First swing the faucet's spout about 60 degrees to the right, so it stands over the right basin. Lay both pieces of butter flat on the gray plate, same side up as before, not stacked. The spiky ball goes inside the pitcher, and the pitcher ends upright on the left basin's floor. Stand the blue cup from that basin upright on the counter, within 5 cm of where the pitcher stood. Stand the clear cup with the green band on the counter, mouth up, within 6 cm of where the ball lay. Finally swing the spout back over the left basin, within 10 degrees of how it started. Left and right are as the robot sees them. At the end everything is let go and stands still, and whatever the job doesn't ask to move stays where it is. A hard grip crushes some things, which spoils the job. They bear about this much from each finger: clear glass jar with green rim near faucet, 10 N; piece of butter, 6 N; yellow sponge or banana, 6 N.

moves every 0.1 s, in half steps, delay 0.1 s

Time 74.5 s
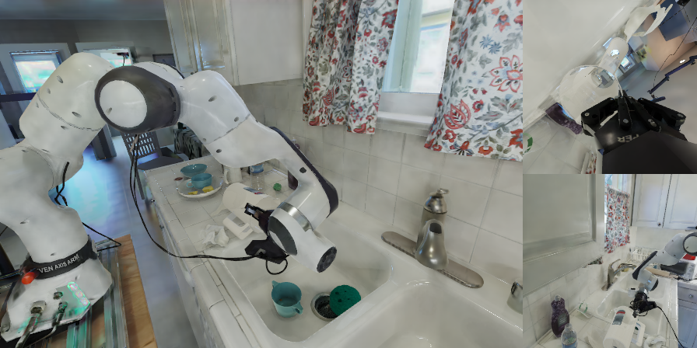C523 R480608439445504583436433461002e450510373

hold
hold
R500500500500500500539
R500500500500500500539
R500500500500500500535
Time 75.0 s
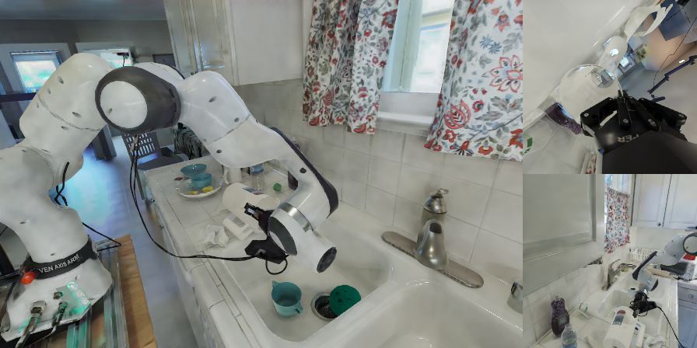C523 R480608439445503583437433461014e450510373

R502502498498500500526
R500504498498500500516
R500504498498500500507
hold
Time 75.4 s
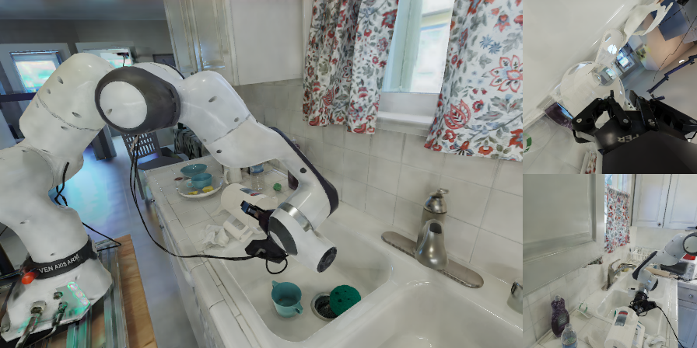C523 R481608439445503583437433461041e450510372

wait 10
R515502479
R531500456
R558488450496502494521
R578476451493504491522
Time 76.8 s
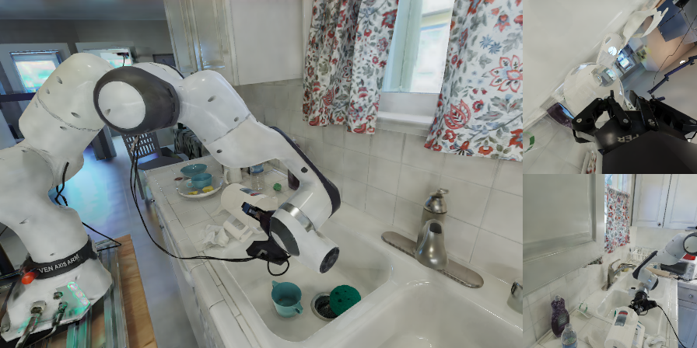C523 R484608435445506584435433463043e450510371

R569472465495502492519
R562472504491500487509
R553474538487500483500
R554476566481502479500
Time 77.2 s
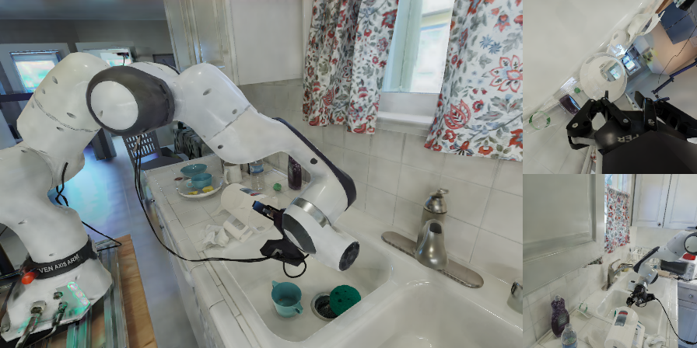C523 R495605432448514585430436468063e449509370

R542480563483502481500
R537482573483504481500
R537488579481508479500
R538492581482510477500
